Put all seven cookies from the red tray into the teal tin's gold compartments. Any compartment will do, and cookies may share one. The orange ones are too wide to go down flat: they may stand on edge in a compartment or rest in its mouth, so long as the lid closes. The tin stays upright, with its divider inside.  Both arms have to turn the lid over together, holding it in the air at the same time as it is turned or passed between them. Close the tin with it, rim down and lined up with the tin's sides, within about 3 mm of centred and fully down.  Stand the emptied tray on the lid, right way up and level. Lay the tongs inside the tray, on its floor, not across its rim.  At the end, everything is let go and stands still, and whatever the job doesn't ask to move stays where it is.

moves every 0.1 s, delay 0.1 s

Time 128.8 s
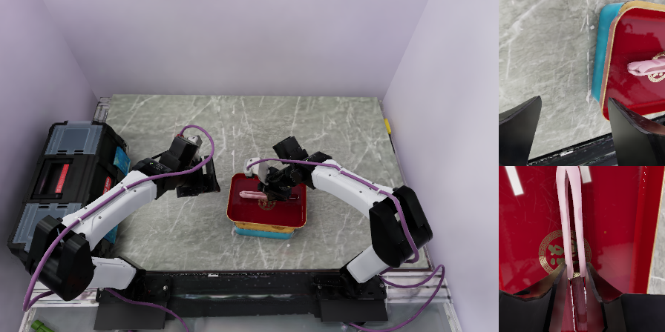C559 R517723357445583508511498599018 L472712357535582545592461499070

R498503491496498502490
R498503491496498502490
R498503491496498501490
R498503491496498501490
R499503492497498501490
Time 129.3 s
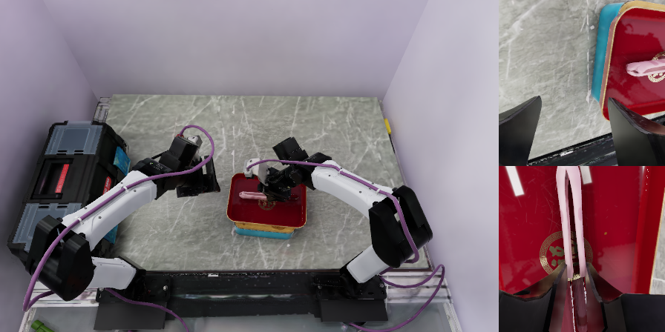C559 R517724357444582508511498599018 L472712357535582545592461499070

R499503493497498501490
R500502494
R500500497
hold
hold
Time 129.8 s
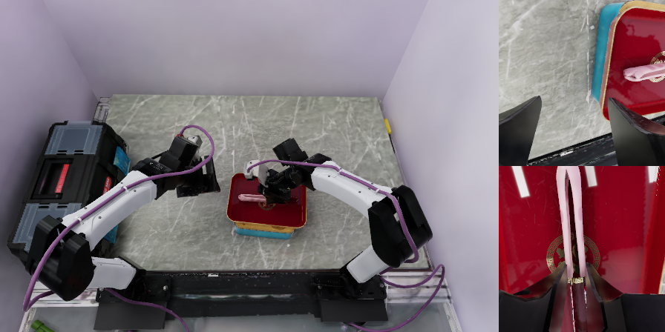C559 R516724355442582505509501600018 L472712357535582545592461499070

hold
R501500499500501499515
R501500499500501499515
R500500500500501499514
hold
hold
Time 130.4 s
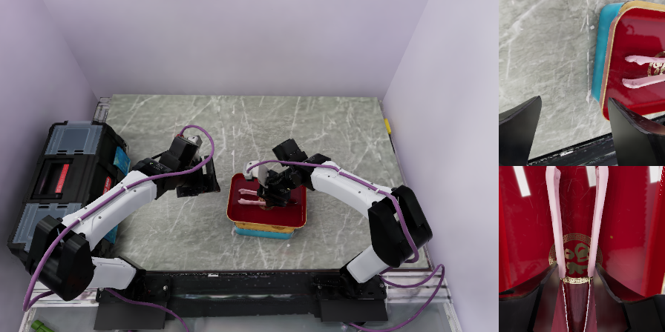C559 R516724355443582504509501600034 L472712357535582545592461499070

hold
R501500502500501500521
R501500502500501500521
R501500502500501500515
hold
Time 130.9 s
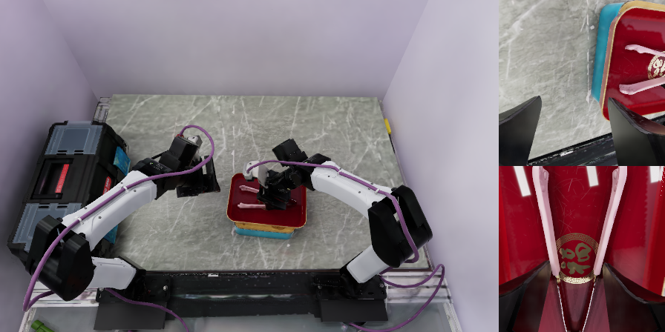C559 R516724355443582504509501600054 L472712357535582545592461499070

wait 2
R501486501504501502500
R502473500508501505500
R506455500513502508500
R510440499517503511500
R518451498514505508516
